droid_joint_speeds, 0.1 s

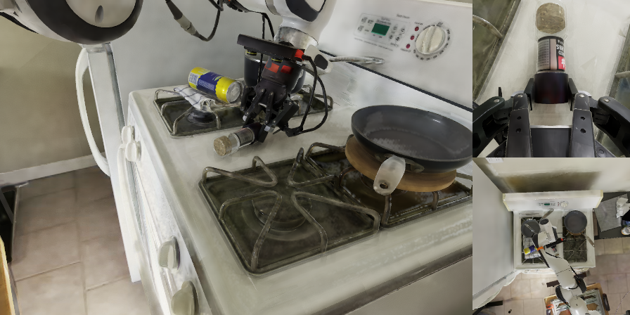R joints 12 56 -6 -47 4 71 -2, 621 98 21, -53 -8 -84, -15 99 -1, 41. Camera 231 -373 338, 50 68 -53, 82 -58 3

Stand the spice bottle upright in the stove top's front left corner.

[-0.01, 0.01, 0.00, 0.25, 0.00, -0.23, 0.01, 0.99]
